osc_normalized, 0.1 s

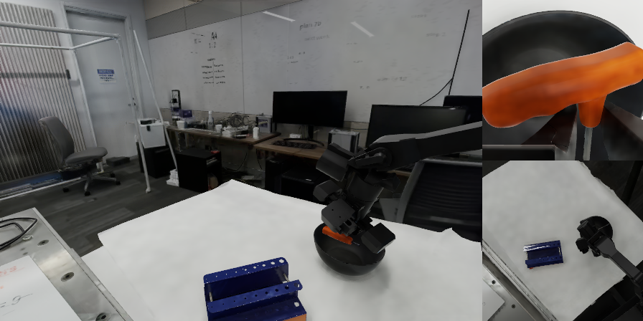R 461 10 114, 33 -19 -92, 92 -17 36, 11. Camera 250 522 475, 71 -63 -32, -67 -74 -3

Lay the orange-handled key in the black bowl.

[0.000, -0.007, -0.023, -0.005, -0.001, 0.009, 1.00]
